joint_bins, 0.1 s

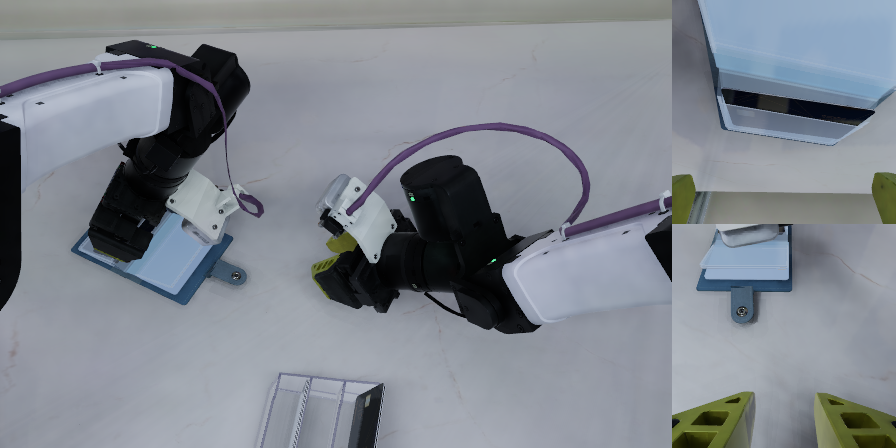R joints 35 101 40 25 -22 -15, 317 -7 58, 40 74 -54, 88 -48 1, 32. L joints -25 121 92 -62 -31 80, 394 217 62, 20 48 -86, -96 28 -7, 95. Camera -98 -5 710, 58 -2 -82, -3 -100 0

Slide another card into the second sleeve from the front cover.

128 128 128 128 128 128 85 130 129 130 126 134 117 255
